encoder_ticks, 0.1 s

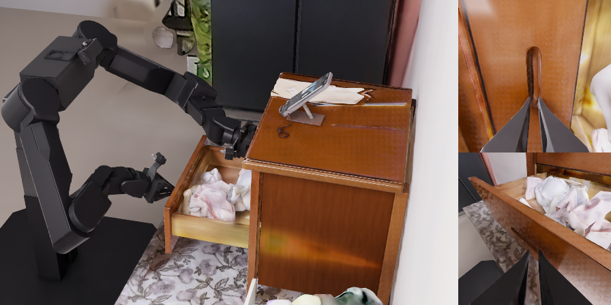R joints -48 43 101 -129 -52 -52 15, 451 -59 225, 66 56 -49, 65 -76 0, 14. L joints 55 -21 -63 88 -27 -16 -47, 725 32 354, 97 -19 -15, -15 4 -99, 13. Torso joints 168. Base. Camera 1031 -1733 1509, -20 81 -55, 97 24 0
1501,2539,3195,580,1459,1458,2224,14,2670,1813,1333,3052,1736,1860,1518,13,168,0,0,2048

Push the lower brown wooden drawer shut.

1497,2539,3186,596,1444,1477,2219,14,2654,1790,1361,3114,1795,1853,1493,33,168,0,0,2048
